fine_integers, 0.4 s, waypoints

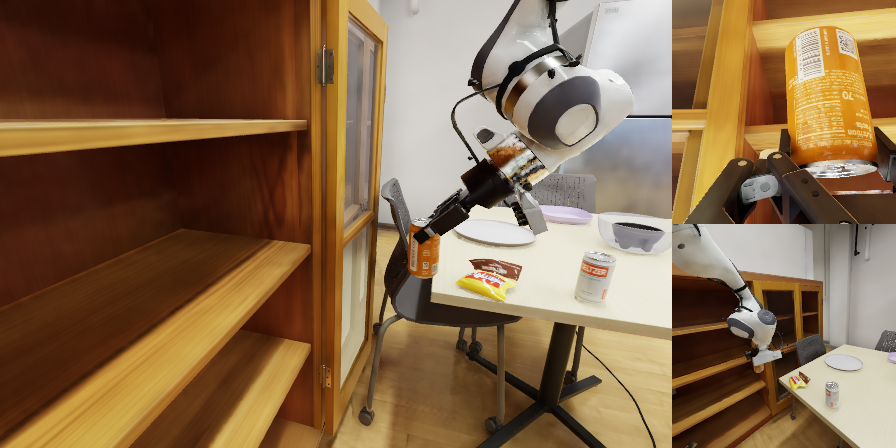R 594 54 184, 47 53 -70, -75 66 -1, 58. Camera 100 398 385, 90 -31 -30, -33 -94 0
59442,5430,18358,-9948,21700,4007,5821

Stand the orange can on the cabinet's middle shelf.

60019,22189,18950,-10406,21265,4593,1822
